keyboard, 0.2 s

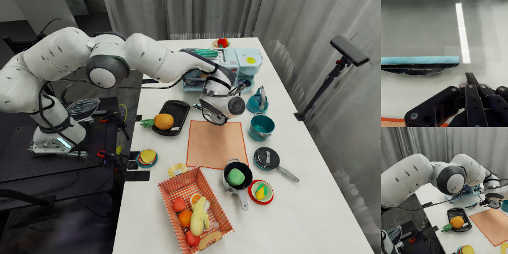R 158 758 703, -2 77 64, 100 4 -2, 0. Camera 793, -1 79 62, 100 1 0

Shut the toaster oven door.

> f1 w6
